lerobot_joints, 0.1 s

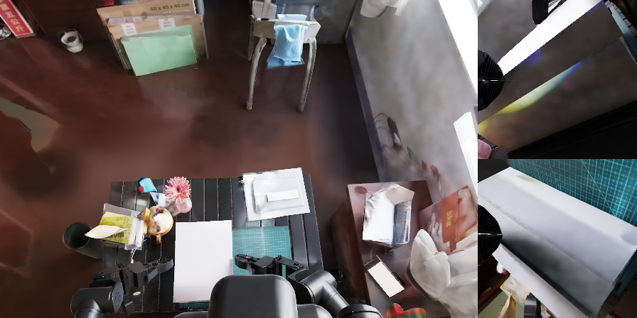R joints 13 -26 28 -108 136 -32 -9, 286 14 136, 39 76 -52, -47 65 60, 0. L joints 20 43 -1 -90 -137 -26 54, 290 261 134, 36 -82 -45, 49 58 -65, 0. Camera 52 18 1485, 43 -2 -90, -6 -100 0
{"right_j1.pos": 12.7, "right_j2.pos": -26.0, "right_j3.pos": 28.1, "right_j4.pos": -107.7, "right_j5.pos": 135.8, "right_j6.pos": -32.2, "right_j7.pos": -9.4, "right_grip.pos": 0, "left_j1.pos": 20.2, "left_j2.pos": 43.0, "left_j3.pos": -0.8, "left_j4.pos": -90.0, "left_j5.pos": -136.5, "left_j6.pos": -26.4, "left_j7.pos": 53.9, "left_grip.pos": 0}

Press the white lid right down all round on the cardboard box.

{"right_j1.pos": 9.2, "right_j2.pos": -24.7, "right_j3.pos": 26.8, "right_j4.pos": -108.9, "right_j5.pos": 132.1, "right_j6.pos": -37.9, "right_j7.pos": -7.5, "right_grip.pos": 0, "left_j1.pos": 27.2, "left_j2.pos": 45.1, "left_j3.pos": 3.7, "left_j4.pos": -98.9, "left_j5.pos": -133.0, "left_j6.pos": -30.1, "left_j7.pos": 50.0, "left_grip.pos": 0}
